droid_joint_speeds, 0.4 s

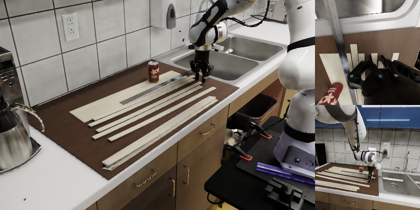R joints -32 35 6 -106 -6 140 -109, 575 -276 216, -1 0 -100, -100 9 1, 38. Camera -171 959 881, 56 -67 -50, -77 -64 0

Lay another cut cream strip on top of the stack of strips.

[0.00, 0.01, 0.00, 0.00, 0.00, 0.01, 0.00, 0.56]
